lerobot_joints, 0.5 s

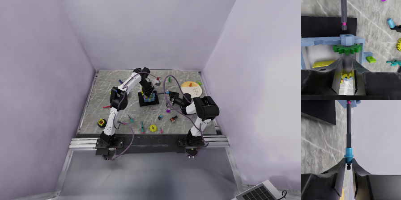R joints 6 102 25 62 -41 -90, 392 -174 98, 65 74 -19, 26 3 97, 16. L joints -31 137 129 -73 32 45, 375 7 99, -16 -53 -83, -96 -13 26, 20. Camera -196 22 937, 53 -3 -85, -2 -100 2
{"right_j1.pos": 6.4, "right_j2.pos": 102.1, "right_j3.pos": 24.6, "right_j4.pos": 62.1, "right_j5.pos": -41.1, "right_j6.pos": -90.2, "right_grip.pos": 18, "left_j1.pos": -30.6, "left_j2.pos": 136.6, "left_j3.pos": 129.1, "left_j4.pos": -73.4, "left_j5.pos": 32.5, "left_j6.pos": 45.1, "left_grip.pos": 23}

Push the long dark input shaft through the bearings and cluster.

{"right_j1.pos": 8.0, "right_j2.pos": 102.5, "right_j3.pos": 23.7, "right_j4.pos": 64.2, "right_j5.pos": -39.9, "right_j6.pos": -89.9, "right_grip.pos": 0, "left_j1.pos": -30.6, "left_j2.pos": 136.3, "left_j3.pos": 128.8, "left_j4.pos": -73.2, "left_j5.pos": 32.5, "left_j6.pos": 45.1, "left_grip.pos": 0}
